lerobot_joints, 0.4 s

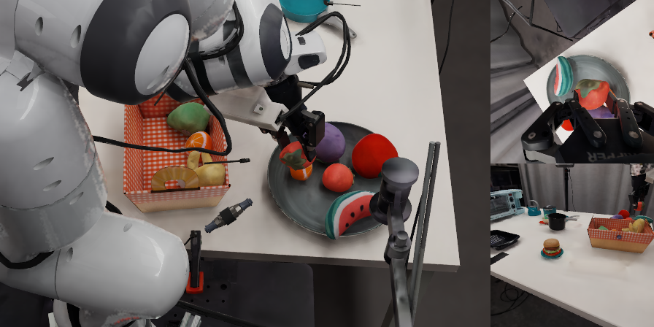R joints -15 -2 -18 -151 -38 142 33, 324 -270 150, -19 -30 -93, 53 77 -36, 48. Camera -388 -197 1107, 58 1 -81, 2 -100 0
{"j1.pos": -14.8, "j2.pos": -2.5, "j3.pos": -17.8, "j4.pos": -150.5, "j5.pos": -37.5, "j6.pos": 142.5, "j7.pos": 33.2, "grip.pos": 54}

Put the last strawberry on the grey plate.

{"j1.pos": -16.6, "j2.pos": 2.0, "j3.pos": -19.6, "j4.pos": -150.3, "j5.pos": -40.7, "j6.pos": 148.8, "j7.pos": 28.2, "grip.pos": 9}
